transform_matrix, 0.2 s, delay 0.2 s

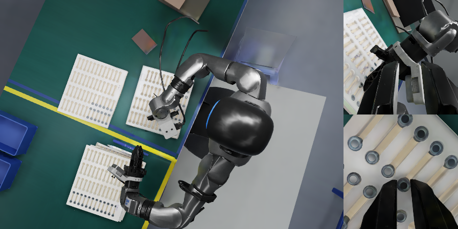R 194 68 27, -26 22 -94, 66 76 -1, 10. L 240 190 164, 24 -96 -10, -46 -21 86, 17. Camera 175 62 1099, 1 -3 -100, -91 -41 0
right matrix: -0.708 0.655 -0.264 0.194 0.619 0.755 0.217 0.068 0.341 -0.010 -0.940 0.027; gripper: 0.010
left matrix: 0.852 -0.463 0.243 0.240 0.163 -0.206 -0.965 0.190 0.497 0.862 -0.101 0.164; gripper: 0.017

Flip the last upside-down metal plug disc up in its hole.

right matrix: -0.708 0.655 -0.264 0.194 0.619 0.755 0.216 0.068 0.342 -0.010 -0.940 0.032; gripper: 0.023
left matrix: 0.852 -0.465 0.243 0.240 0.163 -0.205 -0.965 0.190 0.498 0.861 -0.099 0.165; gripper: 0.018
